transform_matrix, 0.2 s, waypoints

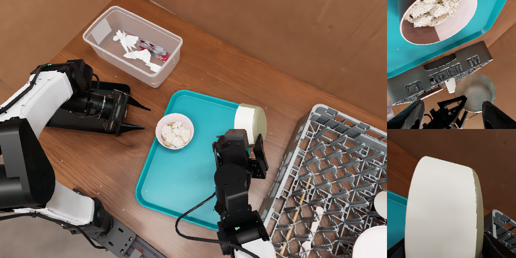R 376 28 200, 94 20 -27, 32 -81 49, 49. L 288 296 168, 44 -73 -53, 87 20 44, 45. Camera 133 27 773, 31 21 -93, 55 -84 -1
right matrix: 0.123 0.317 0.940 0.376 0.543 -0.815 0.203 0.028 0.831 0.485 -0.272 0.200; gripper: 0.049
left matrix: 0.213 0.874 0.437 0.288 0.655 0.204 -0.727 0.296 -0.725 0.441 -0.529 0.168; gripper: 0.045

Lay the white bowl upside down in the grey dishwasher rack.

right matrix: 0.095 0.349 0.932 0.385 0.597 -0.770 0.227 0.005 0.797 0.535 -0.281 0.209; gripper: 0.044
left matrix: 0.242 0.876 0.418 0.274 0.712 0.132 -0.690 0.312 -0.659 0.464 -0.591 0.156; gripper: 0.046
